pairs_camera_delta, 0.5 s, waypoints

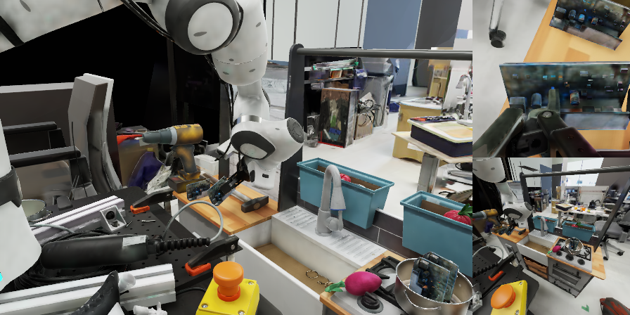R -30 91 1076, -52 46 72, 56 -46 69, 56. Camera 512, 0 -95 -31

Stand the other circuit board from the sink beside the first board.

position x=-50 y=+15 z=+87 rotation rx=+2.2 ry=+8.2 rz=+25.1 grip=-40
